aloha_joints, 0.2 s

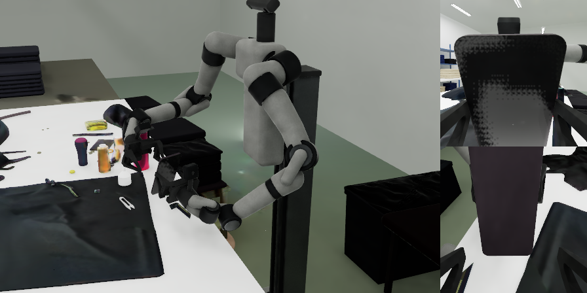R joints -9 33 -25 -107 5 4 -82, 430 20 202, -30 85 -43, 94 33 0, 89. L joints 14 46 -25 -95 55 -49 -69, 396 101 206, 31 -85 42, -94 -33 0, 78. Torso joints 700. Base. Camera 741 1526 824, -32 -88 -34, -94 34 0
[0.253, 0.800, -0.440, -1.655, 0.964, -0.864, -1.207, 0.87, -0.157, 0.579, -0.438, -1.864, 0.094, 0.069, -1.432, 0.99, 0.700, 0.000, 0.000, 0.000]

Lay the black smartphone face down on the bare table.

[0.253, 0.800, -0.440, -1.655, 0.964, -0.864, -1.207, 0.71, -0.154, 0.564, -0.469, -1.872, 0.067, 0.069, -1.414, 0.99, 0.700, 0.000, 0.000, -0.001]
